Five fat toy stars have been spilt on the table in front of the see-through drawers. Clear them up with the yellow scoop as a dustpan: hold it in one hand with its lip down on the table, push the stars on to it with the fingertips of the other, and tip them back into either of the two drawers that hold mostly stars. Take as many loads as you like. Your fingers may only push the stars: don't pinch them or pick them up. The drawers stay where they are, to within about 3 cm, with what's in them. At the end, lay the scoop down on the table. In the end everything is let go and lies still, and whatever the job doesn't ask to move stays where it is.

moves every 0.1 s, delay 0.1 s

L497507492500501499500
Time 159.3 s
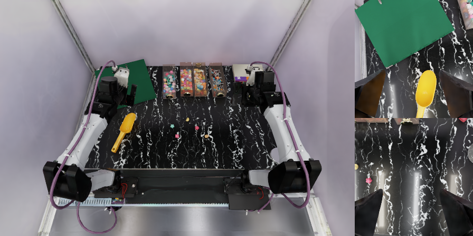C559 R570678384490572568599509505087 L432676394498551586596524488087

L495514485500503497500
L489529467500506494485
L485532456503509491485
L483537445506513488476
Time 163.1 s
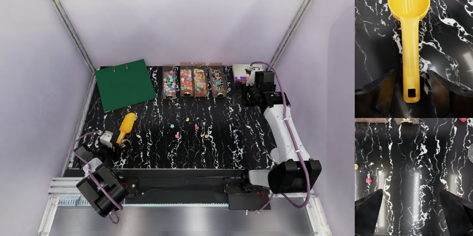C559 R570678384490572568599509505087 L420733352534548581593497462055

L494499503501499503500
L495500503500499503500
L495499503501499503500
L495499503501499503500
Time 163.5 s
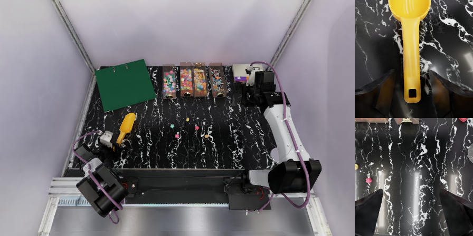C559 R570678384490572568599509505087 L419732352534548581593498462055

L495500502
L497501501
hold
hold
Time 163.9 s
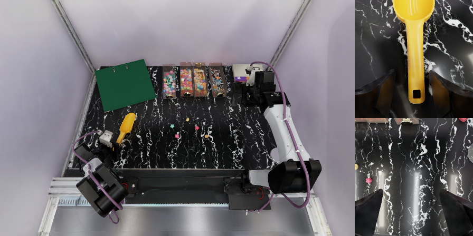C559 R570678384490572568599509505087 L418732353532547582593501463055

hold
L501501499
hold
hold
L504500498499500499488
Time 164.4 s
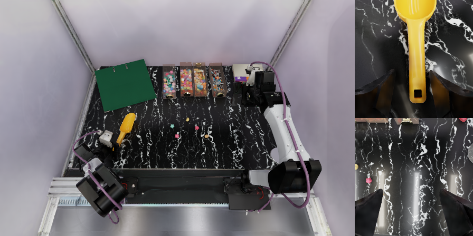C559 R570678384490572568599509505087 L418732353532548582593501463055

L507500497499500499488
L506500497499499499460
L506501497499500498460
L504501497498499497465
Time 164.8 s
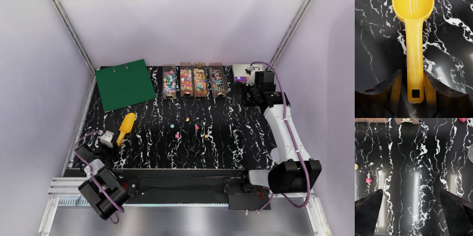C559 R570678384490572568599509505087 L418732353530547583593504463022

L504502497498500496479
L504502497498500497478
L504502497498500497478
L505496498498500497490
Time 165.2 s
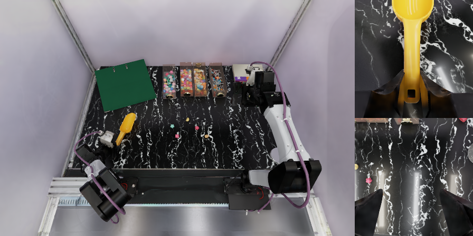C559 R570678384490572568599509505087 L418732353531548582593503464022

L504491498498500497490
L505482498498500497490
L504472499498501498490
L507465502496504499490
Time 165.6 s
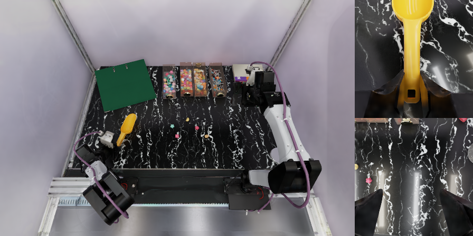C559 R570678384490572568599509505087 L420730351532549581593500464022

L512464502493506499490
R494504499497503500500 L524475499488510499490
R488509498495505499500 L530485495484511499490
R473520496488511499479 L534490492482512502490
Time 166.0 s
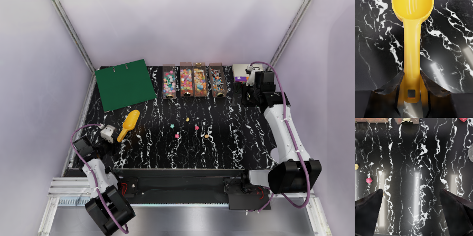C559 R570678383490573568599510504087 L425722352539552576589498455022

R461529494482517499479 L534491491481512505490
R450538492475526501460 L534490489482513509490
R445539491472533501473 L533489488482512511490
R440541488470539504460 L529487486485511514490
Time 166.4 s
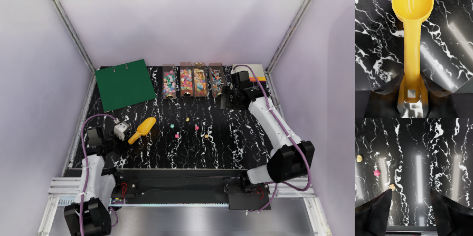C559 R555690381496586551599508493050 L440720347551566554578491438022

R436545484468543505475 L527485485488510516490
R434548480467545509474 L523484485492508517490
R432548478467545511488 L520483486495507517490
R433544477469543515493 L515483489498505515490
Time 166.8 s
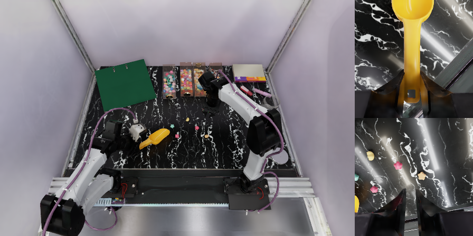C559 R533706379505598520591504458011 L451718340550580534565491424022

R432538478472540517500 L511483492501503513490
R439529481477535517500 L507485497503501510490
R444522485481530517500 L505485500504500507490
R458511492488521513500 L502487506504498504490
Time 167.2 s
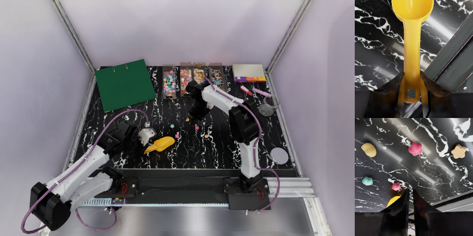C559 R516721372495600493570499429005 L456716334542587526558496419022

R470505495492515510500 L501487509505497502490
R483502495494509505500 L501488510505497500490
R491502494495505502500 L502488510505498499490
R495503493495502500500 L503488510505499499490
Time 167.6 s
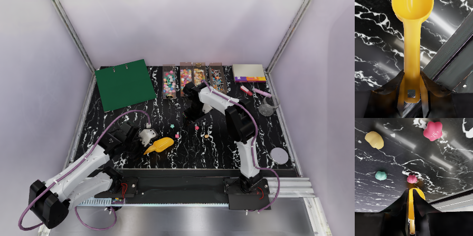C559 R508722373483598490559501419005 L455716333539589526559498420022

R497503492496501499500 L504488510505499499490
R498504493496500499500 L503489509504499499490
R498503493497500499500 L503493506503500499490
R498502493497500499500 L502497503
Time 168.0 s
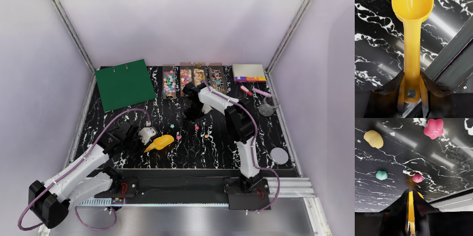C559 R507723372483598489558501418005 L456713335539587529560500420022

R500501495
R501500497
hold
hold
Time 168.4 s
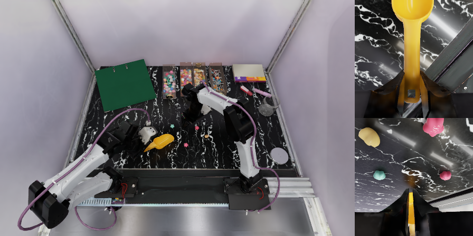C559 R506723371483598487558499418005 L456713335539587530560501420022

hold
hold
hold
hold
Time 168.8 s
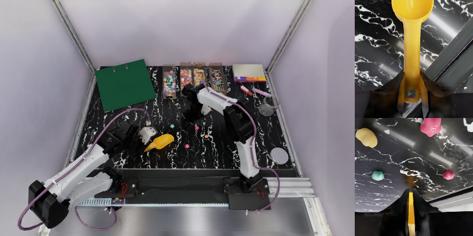C559 R506723371483598486558498418005 L456713335539587530560501420022

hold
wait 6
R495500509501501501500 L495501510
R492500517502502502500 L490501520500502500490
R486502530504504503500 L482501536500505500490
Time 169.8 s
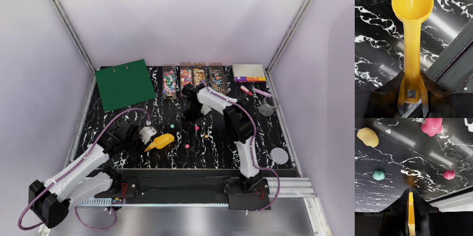C559 R506723372483598487558499418005 L456713337539587530561501420022

R483504538504506503500 L478501547501508499490
R485504536504506503500 L483500542502511499490
R489504530503506502500 L490500533502513498490
R497506516501504501500 L499498517502512499490
